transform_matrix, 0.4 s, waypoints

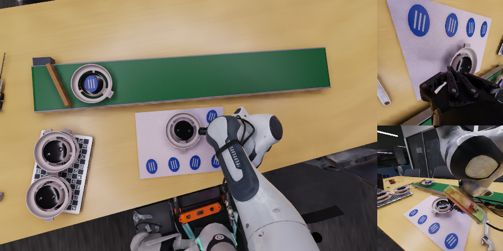R 473 36 40, 2 46 -89, 6 88 46, 5. Camera 459 171 893, 5 -10 -99, -8 -99 9
matrix: -0.998 0.059 0.022 0.473 0.063 0.885 0.461 0.036 0.008 0.462 -0.887 0.040; gripper: 0.005

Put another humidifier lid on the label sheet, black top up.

matrix: -0.997 0.067 0.028 0.476 0.073 0.884 0.462 0.038 0.006 0.463 -0.887 0.040; gripper: 0.001
